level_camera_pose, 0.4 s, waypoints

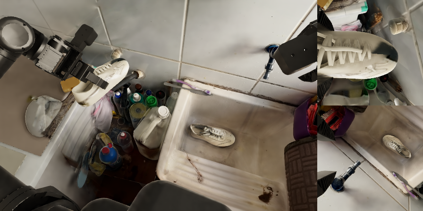R 334 392 308, 15 95 29, -40 -21 89, 52. L -227 634 425, 25 94 24, 81 -6 -59, 75. Camera 751, 0 89 45, 100 0 0
R583598327515595529460479589052 L443659356525594524581494441075

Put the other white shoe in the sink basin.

R584598326515594529463478590052 L469659348536593510544493410035
